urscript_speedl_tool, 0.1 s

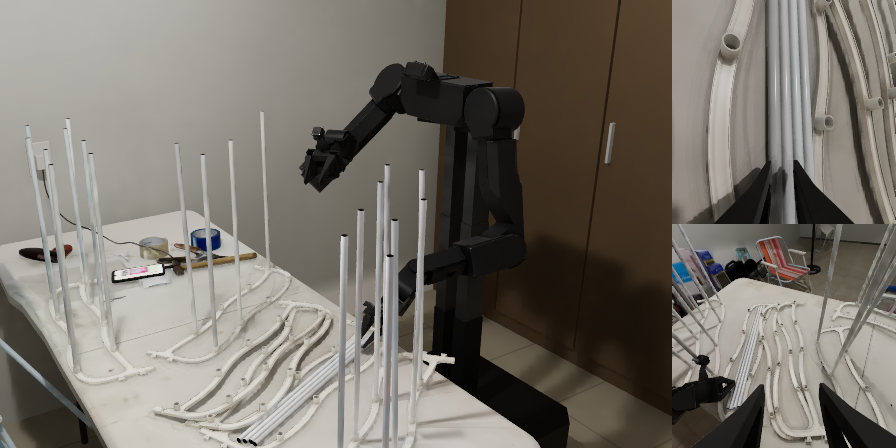R -59 534 1798, -38 45 -80, -89 4 45, 42. L 67 890 1566, -60 76 -27, -77 -43 47, 17. Camera 921, 0 34 94, 100 0 0

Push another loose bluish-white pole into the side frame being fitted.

speedl(in_tool([0.000, 0.000, 0.000, 0.00, 0.00, 0.00]), a=5) # right
rq_move(148) # right
speedl(in_tool([-0.019, -0.009, 0.005, 0.00, 0.00, 0.00]), a=5) # left
rq_move(214) # left
